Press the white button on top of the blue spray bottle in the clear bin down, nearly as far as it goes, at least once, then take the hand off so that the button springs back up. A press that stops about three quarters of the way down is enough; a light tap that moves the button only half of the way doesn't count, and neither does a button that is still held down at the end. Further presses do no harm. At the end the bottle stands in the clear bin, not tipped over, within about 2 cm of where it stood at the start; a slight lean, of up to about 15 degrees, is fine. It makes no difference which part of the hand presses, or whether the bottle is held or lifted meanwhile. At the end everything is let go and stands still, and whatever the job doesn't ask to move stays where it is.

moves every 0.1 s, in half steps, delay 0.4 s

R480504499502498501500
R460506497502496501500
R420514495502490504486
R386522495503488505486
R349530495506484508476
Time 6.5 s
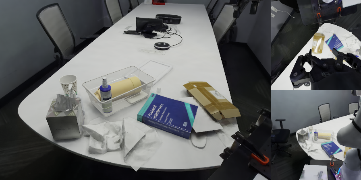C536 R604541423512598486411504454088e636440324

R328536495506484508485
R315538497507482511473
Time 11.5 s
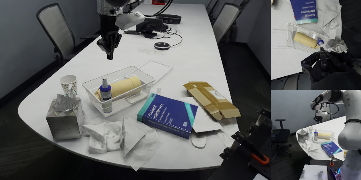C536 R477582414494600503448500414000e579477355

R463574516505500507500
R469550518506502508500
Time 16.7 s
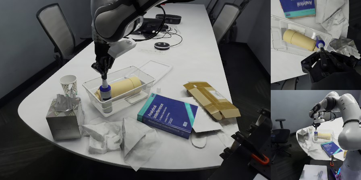C536 R469603415492600505448500415000e572492357

R507430495
R508412494497500497540
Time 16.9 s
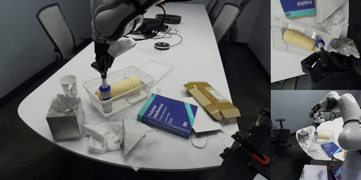C536 R469602415492600505448500415000e572492357

R506400492497500497540
R508408491497500497540
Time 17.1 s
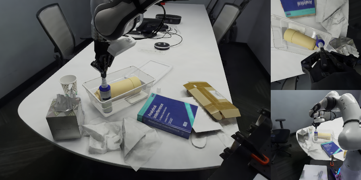C536 R469600415491599506448500415000e572491357

R505422488498500499540
R505450488497500500540
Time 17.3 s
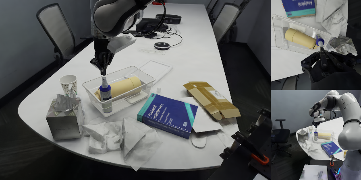C536 R469596416492599506448501415004e573489356

R505474488497500500540
R506490487496500499540
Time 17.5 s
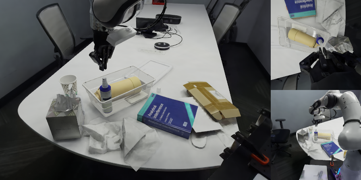C536 R469589416492600506448501415022e574486356

R508496488496500499540
R508496488496500499531
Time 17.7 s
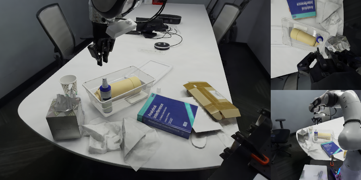C536 R469583416492599507448501415044e575484355

R505494488496500499522
R505494488496500499513
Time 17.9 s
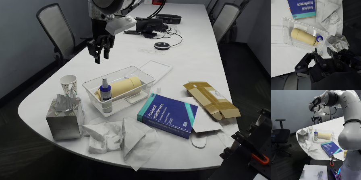C536 R469583416492599507448501415062e575483355

R503494490
R502494494
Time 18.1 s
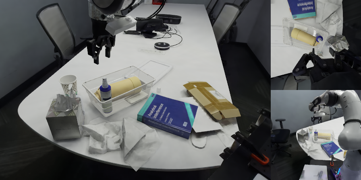C536 R469583416492599506448501415076e575483355

R503496497
hold
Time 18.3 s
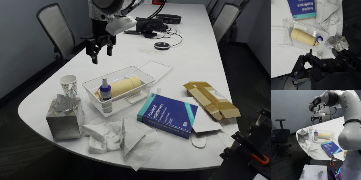C536 R470583415493600506448501415088e575483355

hold
hold
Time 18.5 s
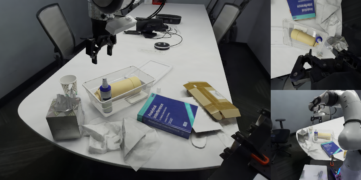C536 R470583415493600505447501415088e575483354

hold
hold
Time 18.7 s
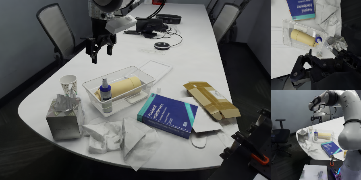C536 R470582414493600505447500415088e575483354

hold
hold
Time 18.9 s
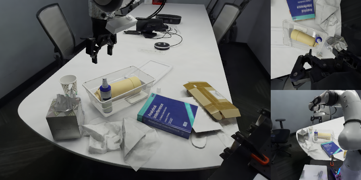C536 R470583414493600505447500415088e575483355

hold
hold
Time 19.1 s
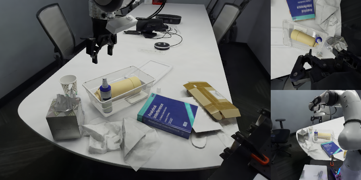C536 R470583414493600504447500415088e575483355

hold
hold
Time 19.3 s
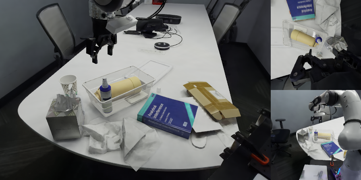C536 R470583414493600504447500415088e575483355

hold
hold
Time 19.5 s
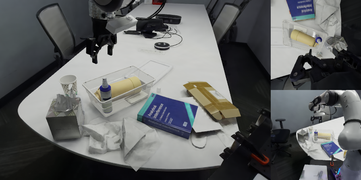C536 R470583414493600504447500415088e575483355

hold
hold
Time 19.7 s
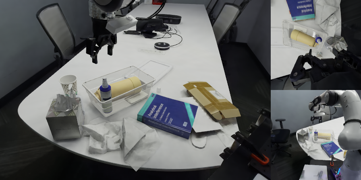C536 R470583414493600504447500415088e575483355

hold
hold
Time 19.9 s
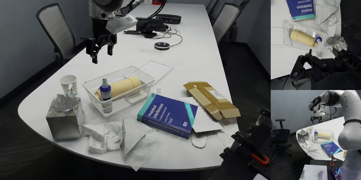C536 R470583414493600504447500415088e575483355

done
